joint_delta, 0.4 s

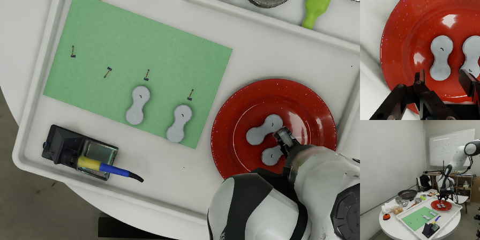R joints -12 45 -9 -112 16 156 20, 551 -225 48, 0 1 -100, 79 61 1, 55. Camera 725 -34 855, -15 2 -99, 2 -100 -3

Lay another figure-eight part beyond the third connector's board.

R500503501504496503503501
